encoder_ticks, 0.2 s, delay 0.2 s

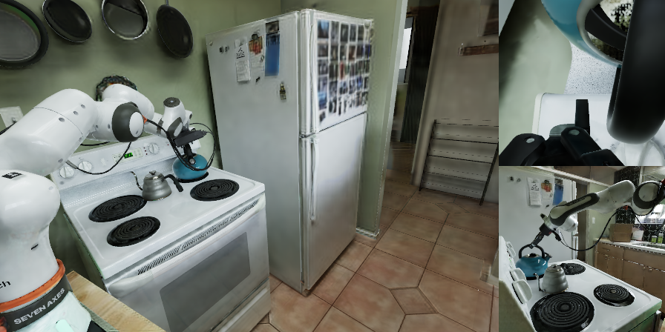R joints 19 61 10 -55 13 158 -49, 849 399 495, 52 44 -73, -79 58 -22, 56. Camera -76 -599 837, 78 51 -36, 52 -85 -8
2259,2739,2163,1418,2201,3842,1489,56

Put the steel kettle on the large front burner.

2265,2554,2142,1181,2202,3857,1555,62
